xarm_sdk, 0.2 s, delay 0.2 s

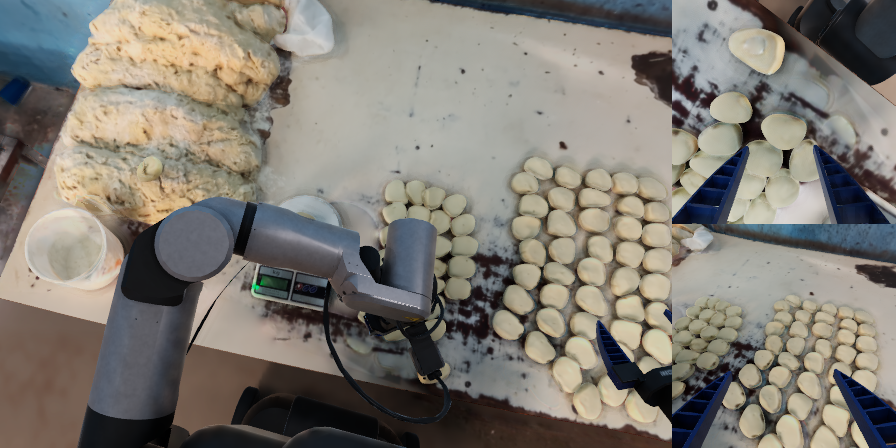R 341 -408 212, 76 32 -57, 39 -92 0, 102. L 278 -79 63, -14 -12 -98, -63 78 -1, 64. Camera 191 19 892, 28 7 -96, 24 -97 0
right.set_servo_cartesian([341.2, -408.3, 212.2, 179.7, -55.3, 23.0])
right.set_gripper_position(850)
left.set_servo_cartesian([277.6, -78.5, 62.5, -179.6, -10.5, -141.2])
left.set_gripper_position(535)

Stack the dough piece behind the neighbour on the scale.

left.set_servo_cartesian([269.9, -82.7, 17.5, -179.9, -10.9, -140.8])
left.set_gripper_position(493)
